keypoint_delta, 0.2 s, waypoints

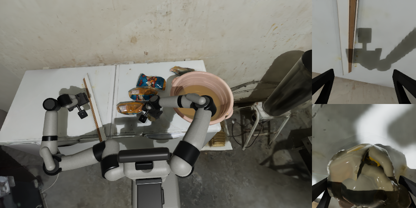R -42 1024 481, 10 99 0, -80 9 60, 88. L -505 890 500, -22 91 34, -85 0 -53, 80. Camera 1073, -2 88 48, 100 2 0

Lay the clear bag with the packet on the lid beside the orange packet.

R499498500504500499496499504 L500500500496499498503500503
